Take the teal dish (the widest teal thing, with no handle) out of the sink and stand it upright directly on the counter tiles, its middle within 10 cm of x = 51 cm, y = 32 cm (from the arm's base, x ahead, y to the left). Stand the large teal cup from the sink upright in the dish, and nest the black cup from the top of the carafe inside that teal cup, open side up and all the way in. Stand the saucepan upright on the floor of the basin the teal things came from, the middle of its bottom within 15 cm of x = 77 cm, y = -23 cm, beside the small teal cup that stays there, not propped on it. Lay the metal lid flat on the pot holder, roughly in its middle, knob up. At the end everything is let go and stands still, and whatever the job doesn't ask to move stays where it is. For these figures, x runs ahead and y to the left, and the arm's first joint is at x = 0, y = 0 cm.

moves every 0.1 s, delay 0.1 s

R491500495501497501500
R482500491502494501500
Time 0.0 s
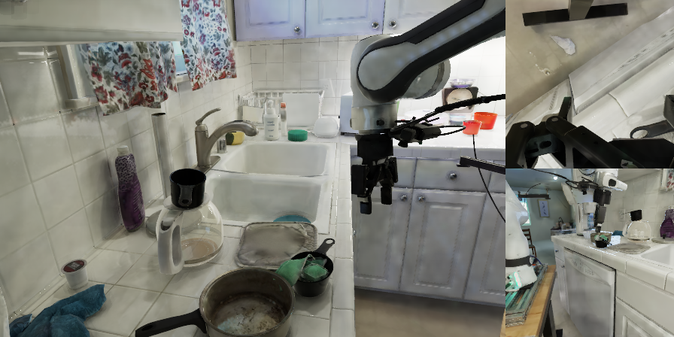C521 R562587404504598478427488432083e629482328

R462500481504487503500
R446501472506481504500
R432501465507477506494
R426502460507474507494
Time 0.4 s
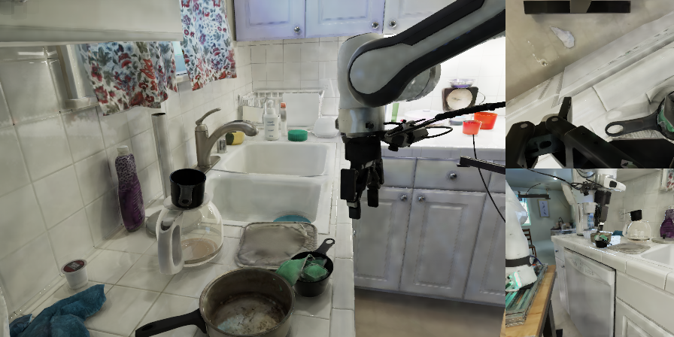C521 R552587398505598483436490424082e628482328

R424502459506473508483
R424502461505473509488
R423501463505473510479
R422500464504473510488
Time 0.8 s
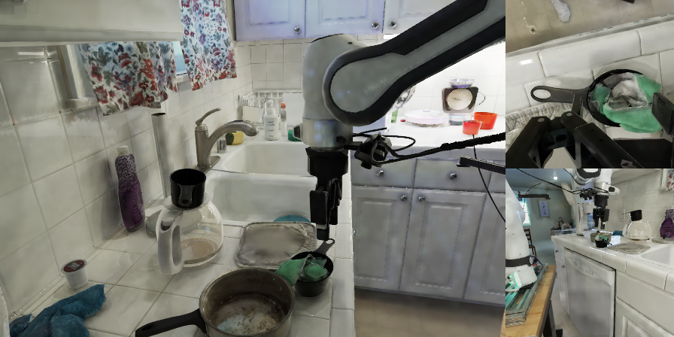C521 R529587385501600492460493409064e624482328

R420499464504473510476
R419499463503472510485
R418500462503472511487
R418500462502472511495
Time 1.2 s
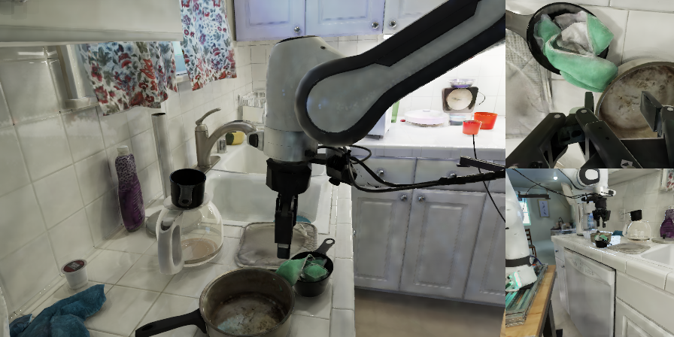C521 R507587372492600497487496401042e617483330

R419500463501473511500
R421499464501474511500
R429500468500476510500
R436501472499479509500
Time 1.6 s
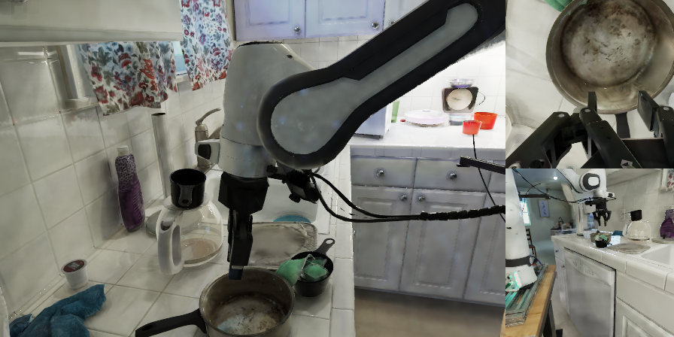C521 R486587360482598496514499401039e607484333

R450504480499484507500
R461506487499488506500
R474504493499492504500
R484502496499495502500
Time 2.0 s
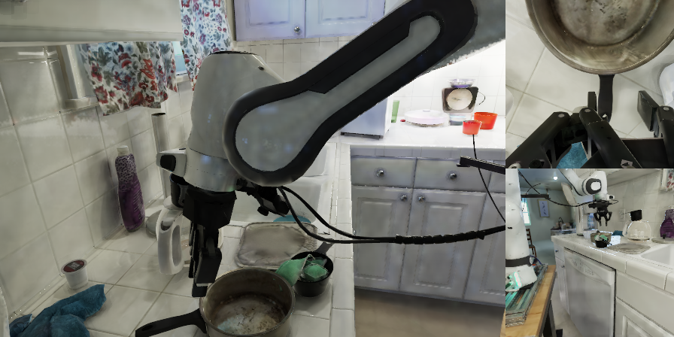C521 R473589353477597493529500404039e598486335

R490498498499497502500
R492497498499498502500
R493496498
R494497498
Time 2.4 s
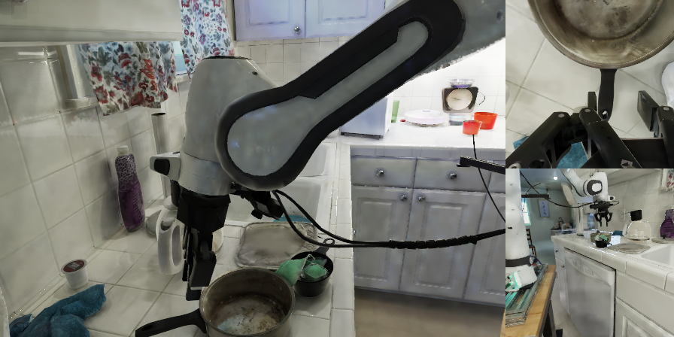C521 R471589353477597493531500405039e596487336

R495498498
R496499499
R498500500
hold
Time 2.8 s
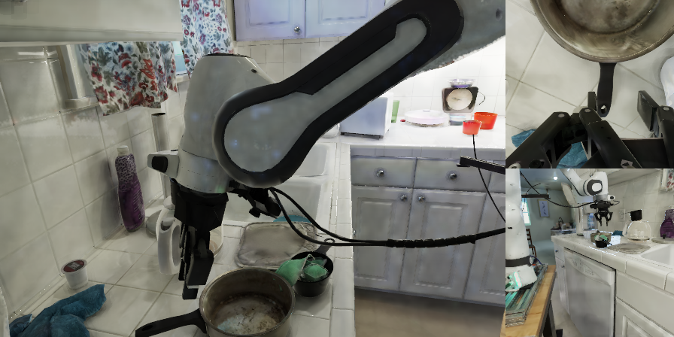C521 R470588352475597492532500405039e596487336

hold
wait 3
R499511500501501500500
R498521500501502501500
R497535500501503501500
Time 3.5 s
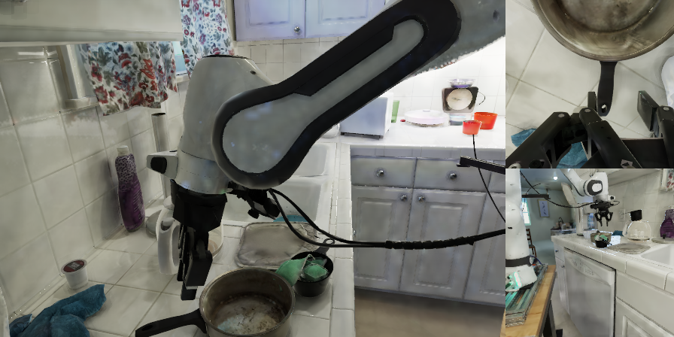C521 R469589352475596492532500405039e595488336

R499545499501503500500
R500543499501503500500
R501537499501503499500
R502526500
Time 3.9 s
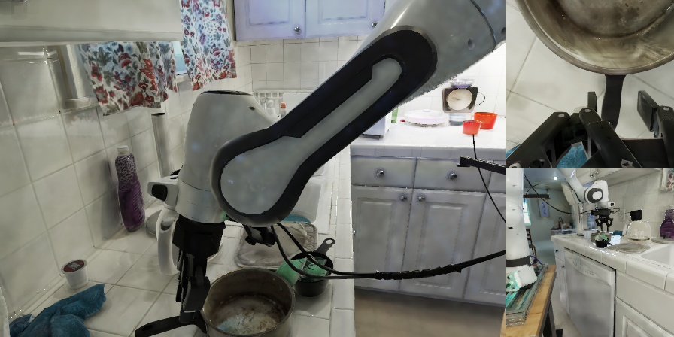C521 R467601352474596492531501405039e590490338

R502519500
R503511500
R504505500
R505502500502502500460
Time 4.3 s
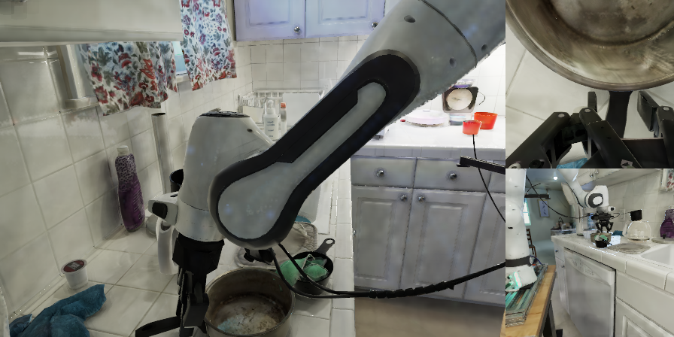C521 R466607352474596492531500405039e587492339

R505500501502502500460
R505501501502502500463
R506501501502502499473
R506501501502501499480
